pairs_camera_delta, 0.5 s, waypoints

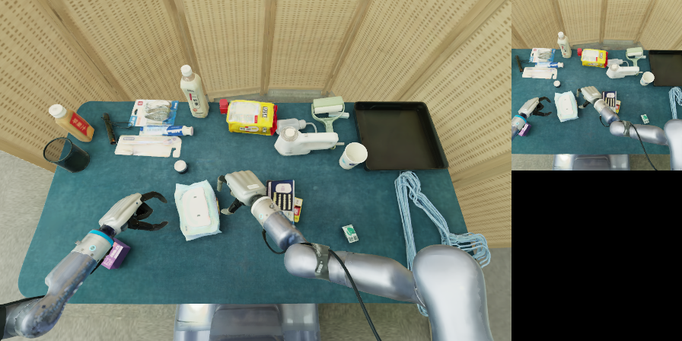R -94 86 678, -78 43 46, -23 -87 44, 59, tips -13 87 138, -20 137 150, -25 79 87, -35 84 69, -49 88 54. L -264 121 663, 74 15 66, -22 -87 44, 57, tips -13 77 141, -4 124 160, 12 71 98, 28 78 86, 43 82 74. Camera 765, 1 -36 -93

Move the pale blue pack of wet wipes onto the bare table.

R: position x=-1 y=+9 z=+25 rotation rx=-0.1 ry=-0.6 rz=-1.3 grip=-1 | L: position x=+4 y=+13 z=+24 rotation rx=+0.0 ry=-0.5 rz=-1.5 grip=-1
